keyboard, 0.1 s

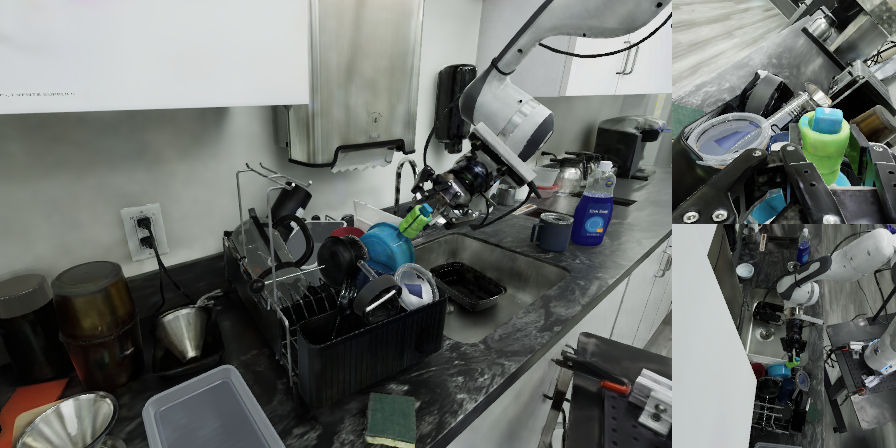R 148 202 581, -71 27 -65, -63 -64 44, 36. Camera 622, 0 35 94, 100 1 0

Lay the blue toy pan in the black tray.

> r3 x36
